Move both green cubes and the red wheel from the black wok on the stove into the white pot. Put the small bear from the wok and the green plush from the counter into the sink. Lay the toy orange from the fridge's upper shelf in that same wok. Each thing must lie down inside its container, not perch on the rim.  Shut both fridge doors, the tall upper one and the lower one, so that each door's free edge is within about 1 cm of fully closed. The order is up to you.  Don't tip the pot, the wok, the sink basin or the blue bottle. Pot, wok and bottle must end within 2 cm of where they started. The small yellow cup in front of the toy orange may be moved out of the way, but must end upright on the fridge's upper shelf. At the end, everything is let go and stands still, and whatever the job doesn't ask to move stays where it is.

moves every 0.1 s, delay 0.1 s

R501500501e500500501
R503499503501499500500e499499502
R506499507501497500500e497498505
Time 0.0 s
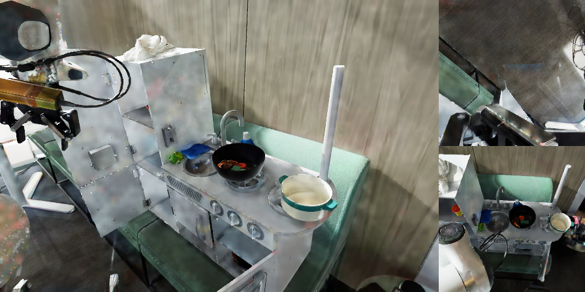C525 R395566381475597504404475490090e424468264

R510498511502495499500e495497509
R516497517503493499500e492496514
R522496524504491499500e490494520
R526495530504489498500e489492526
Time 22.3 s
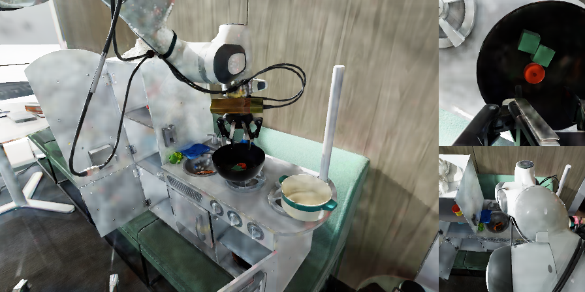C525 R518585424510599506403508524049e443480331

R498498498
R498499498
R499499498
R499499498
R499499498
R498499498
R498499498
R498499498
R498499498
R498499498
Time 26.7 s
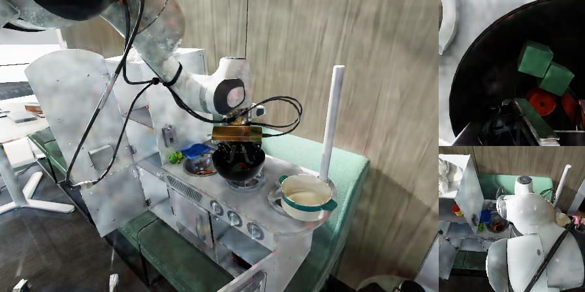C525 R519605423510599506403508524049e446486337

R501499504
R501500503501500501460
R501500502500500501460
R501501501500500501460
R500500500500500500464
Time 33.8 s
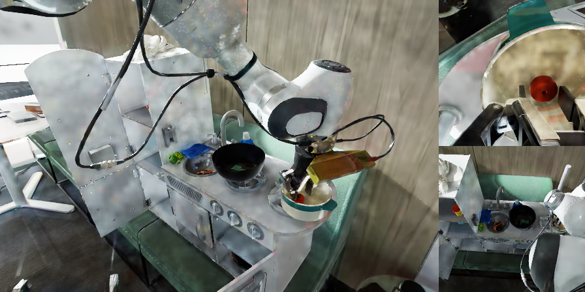C525 R555600383505598522404511472042e459482320

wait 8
R498485499
R497471498
R494457498499499500500
R490448497
R482450501496496499500
R475457506494494498500
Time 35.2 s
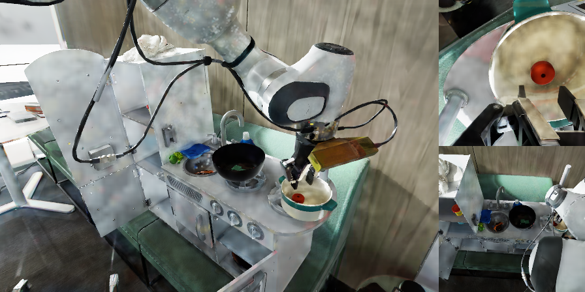C525 R555591384505597524405512471042e456479318

R467473514491491497500
R460487519490489496500
R458498521489488496500
R458502522489488496500
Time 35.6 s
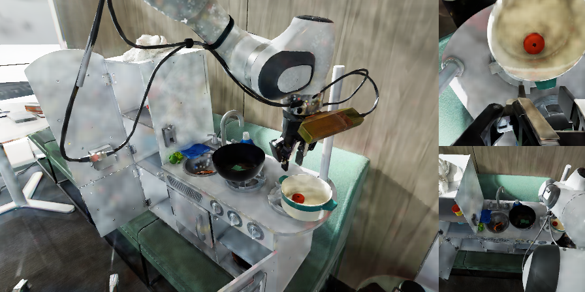C525 R547582390506598520410514460042e450475316

R460502521489488495500
R462501521489488494500
R462500521490488494500
R463499521490488494500
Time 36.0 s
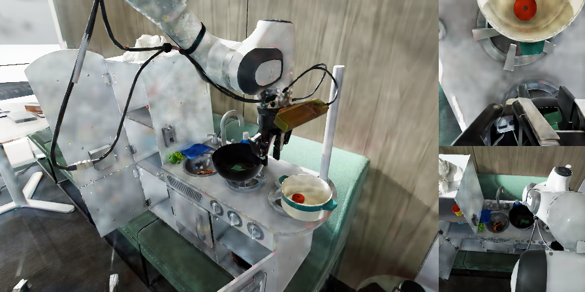C525 R535584400508599512418514445042e446475318

R463498521490488493500
R464498521490488493500
R474497511492493495500
R477497509493494495500
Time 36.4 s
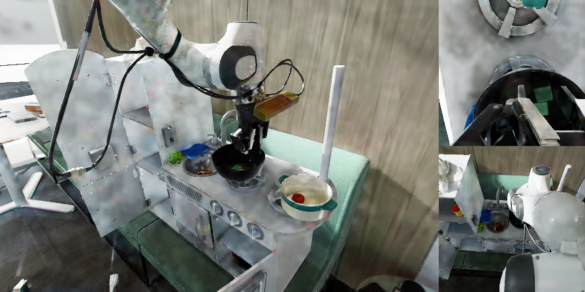C525 R524584409513599507428514432042e443475321

R481498506493494495500
R482498507492494495500
R485498504493496496500
R487498504494497497500
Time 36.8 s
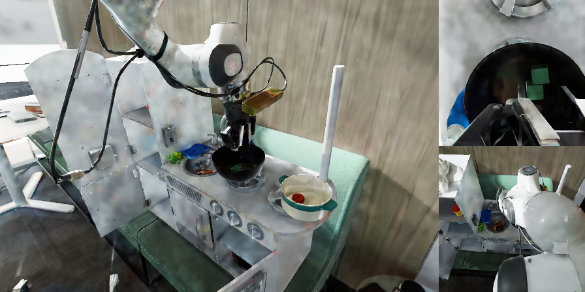C525 R517585413515599504434513426042e441475322

R491497503495498497500
R493497503495498496500
R494497503495499496500
R494497503495499496500
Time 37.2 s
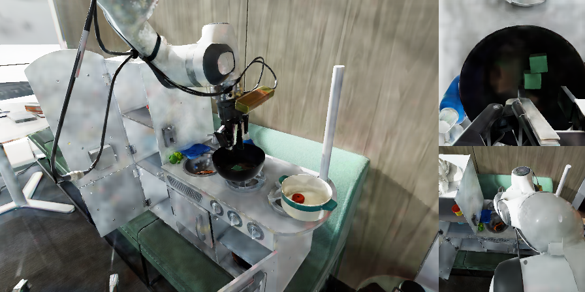C525 R514585415516599503438513422042e440475323

R494497503495499497500
R495497503495500497500
R496497503495500497500
R499497502496501497500
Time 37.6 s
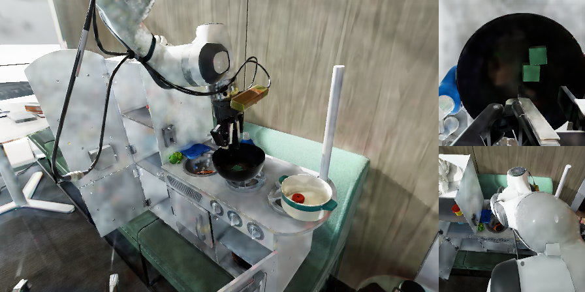C525 R511585417517599502441512420042e440475323

R502497501496501497500
R504496500496502497500
R505496499496502497500
R505496500497502497500
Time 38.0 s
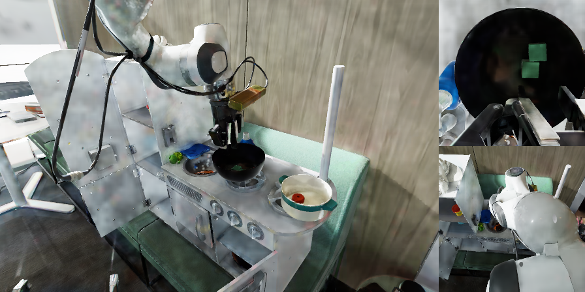C525 R510585417517598501442511419042e439475323

R504497500497502497500
R503498501497502497500
R502499501498502498500
R502500501
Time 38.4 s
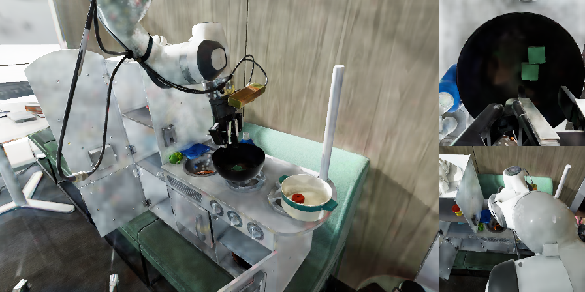C525 R510584417520598498441511420042e439475324

R503501501
R503501499
R502501499
hold
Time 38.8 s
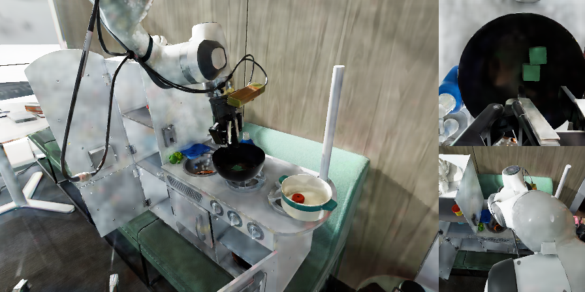C525 R511584417520598498440511420042e439475324

hold
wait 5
R504512500
R507525500
R507525500
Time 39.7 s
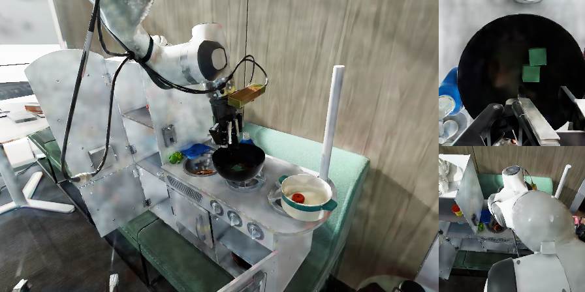C525 R511585417520598497440510420042e439476325

R508531502
R508530503
R508529503
R507521503
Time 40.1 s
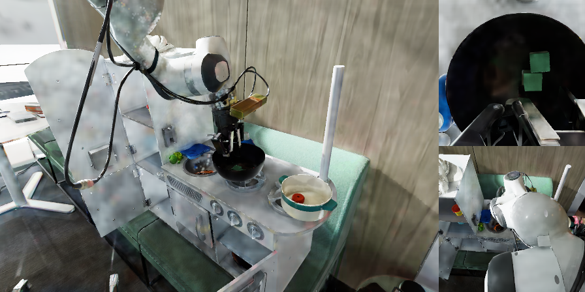C525 R513593417520598496440509420042e441478328

R505513502
R504506502
R503502502
R503501502
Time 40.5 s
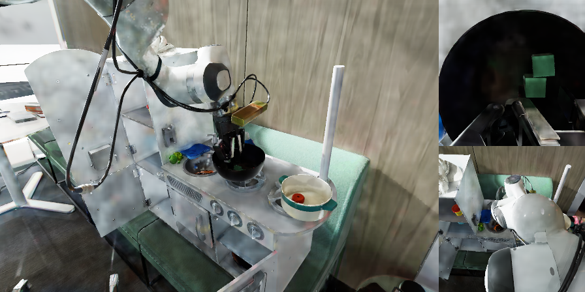C525 R513597417520598496440508420042e442480330

R503501502
R502501501
R502507500
R500512499
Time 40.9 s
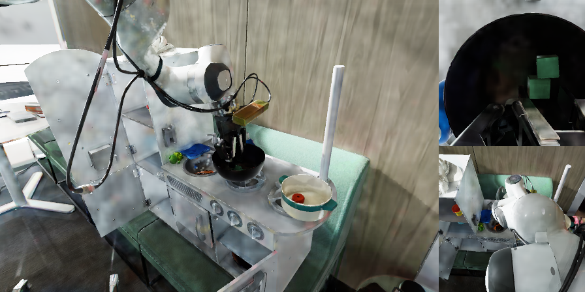C525 R515596417521598497440511421042e443480330

R500515499
R499512499
R499511500
R499510500
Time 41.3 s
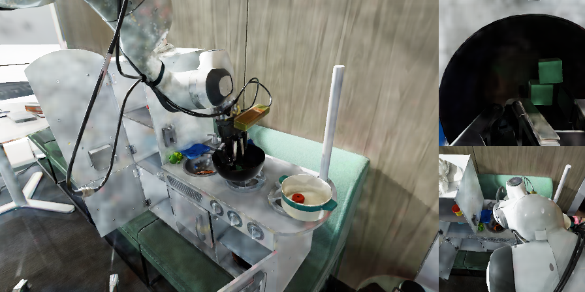C525 R515600417521598498440511421042e444481331

R499510500
R499510500
R499509500
R499507500
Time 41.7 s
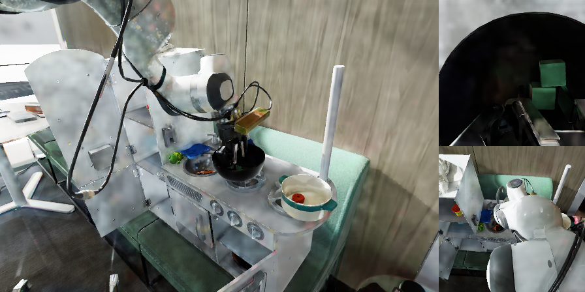C525 R516602417521598498440511421042e444481332

R498504500
R498502500
R498501500
R498500500
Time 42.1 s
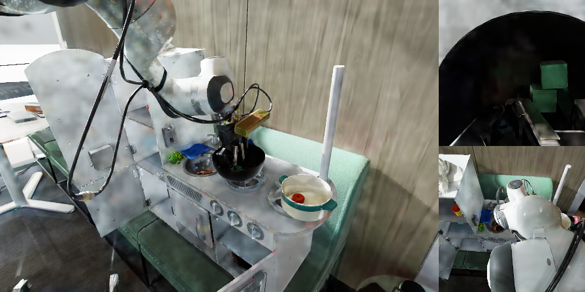C525 R516604417521598498440511421042e445482333

R498500500
R498500500500499501460
R498500500500499501460
R498500499500500501461
R499500499500500500470
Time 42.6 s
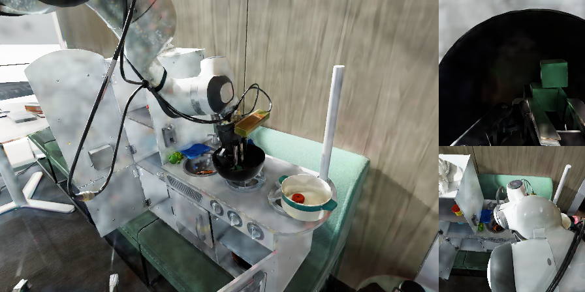C525 R516604417520598498440511420028e445482332

R499500499500500500475
R499500499500500500475
R499500499500500500475
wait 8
R497486499500498500490
R496472498499497500490
R495458498499495500490
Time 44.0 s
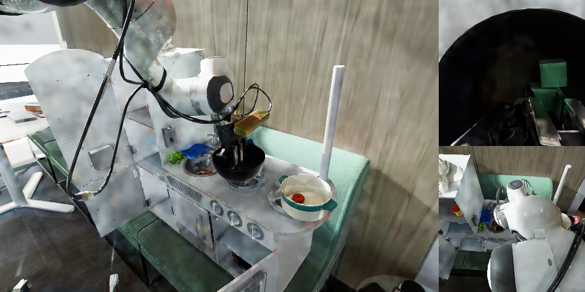C525 R515603417520598498441511420026e444481332

R494447496499495500490
R498445489498493500490
R503447482497492500490
R513459473497491500490
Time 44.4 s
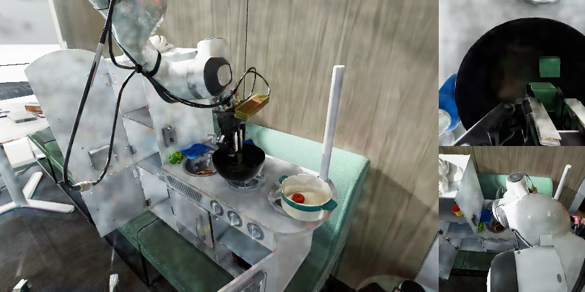C525 R515590417522598500446512417026e442477327

R522470467497490500490
R529482463497490500490
R532489462497490500490
R533492464497489500490
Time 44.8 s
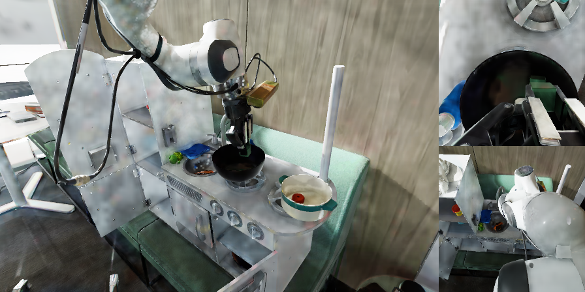C525 R522582409523597501455511412026e441474320

R533493466498489500490
R534492469499489500490
R534492470500489500490
R534492471500490500490
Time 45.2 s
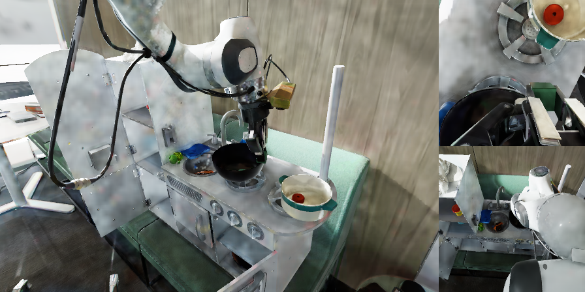C525 R532581398523597500465508407026e442473316

R533492471501490500490
R533492471501490500490
R533492472501489500490
R533493472501490500490
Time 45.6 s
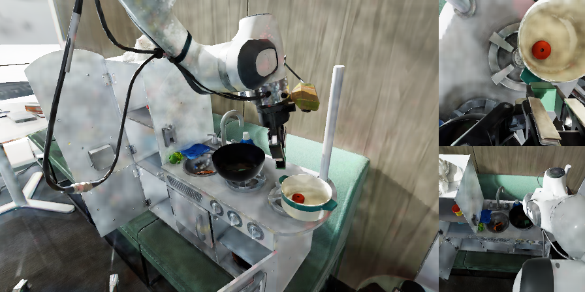C525 R543580388525597500475507403026e444472314

R534495473501490501490
R532505477502491501490
R532515482502492501490
R527529492502495500490
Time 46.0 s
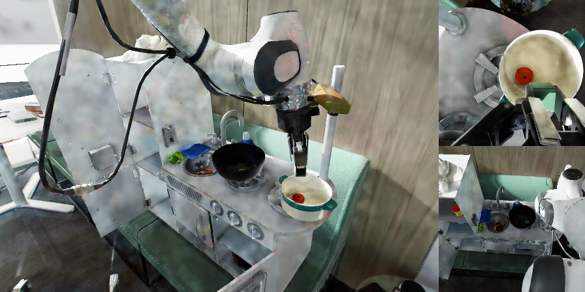C525 R552579378525597502485506401026e447473312

R522538501501497500490
R515533507
R511522509
R509509508
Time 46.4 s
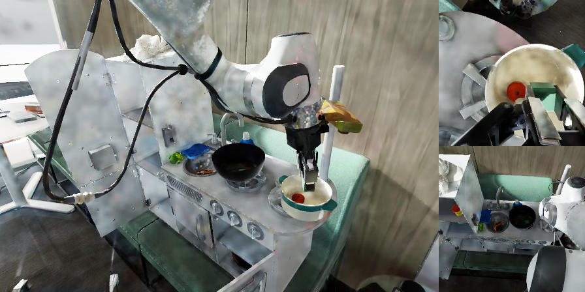C525 R557589375525597503489506401025e451475314

R509499507
R508496507
R508495507
R508496507
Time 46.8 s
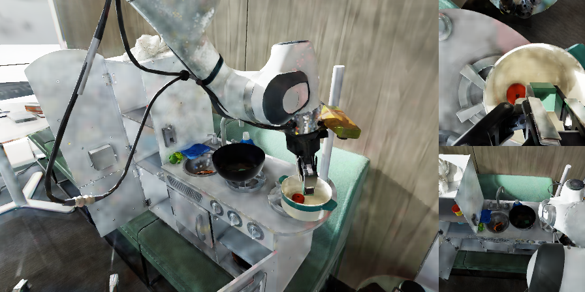C525 R557591376525597503489506401025e452476315

R510505506
R510514504
R510521503
R508520503
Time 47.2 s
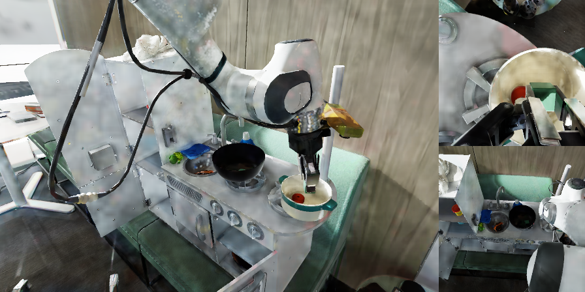C525 R558591377525597505489508401025e453477316

R508518503
R508515503
R508513502
R507512502
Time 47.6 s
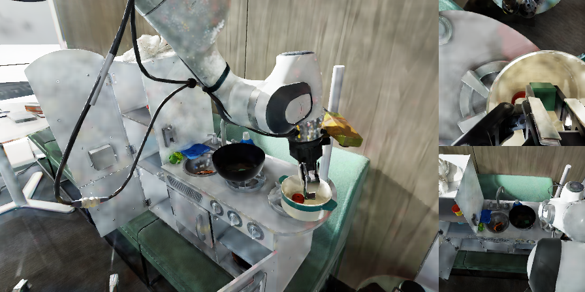C525 R559596377525597504489507401025e455479318

R507512501
R507512501
R507511501
R506508501
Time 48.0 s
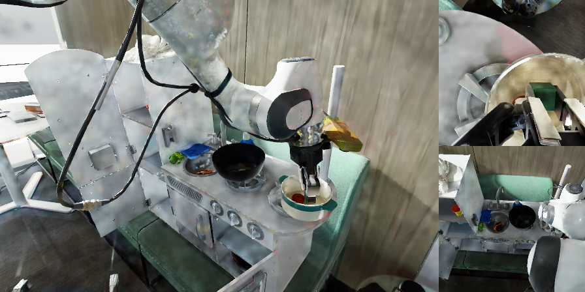C525 R560599378525597504489507401025e457480319

R505506501
R504503502
R504502501
R504502501500500500514
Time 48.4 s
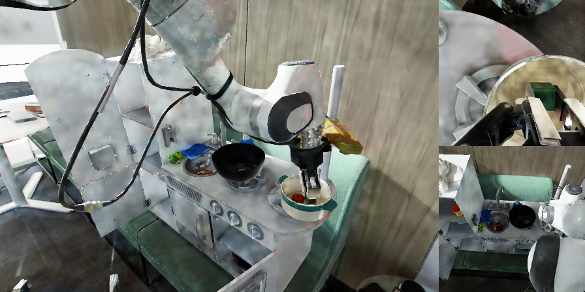C525 R561600378525597504489507401025e457481320

R503503501500500500510
R503503501500500500510
R502502501
R501502501
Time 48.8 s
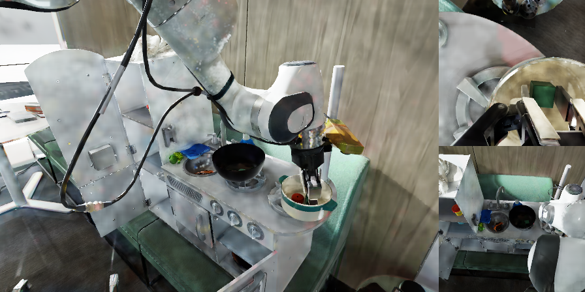C525 R561600378525597504489507401035e458481320

hold
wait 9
R498485499
R497471498
R494458497
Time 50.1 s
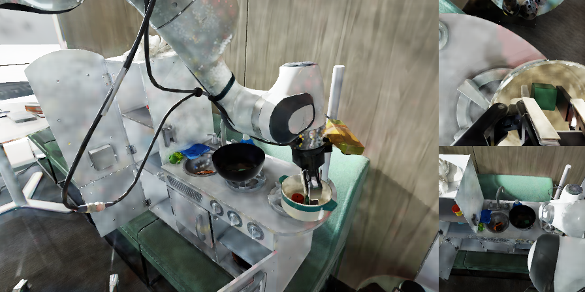C525 R562599378526597505489508401035e457481319

R489449495
R479451500498503502506
R470456505497506501506
R462471514495509500500
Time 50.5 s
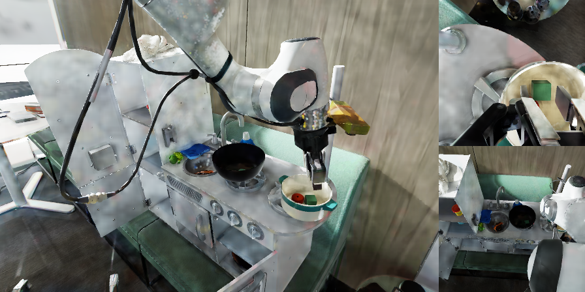C525 R562587380526596506488510401039e454478317

R457485519494511499500
R456496520493512498500
R456502518493513498500
R458503515493514497500
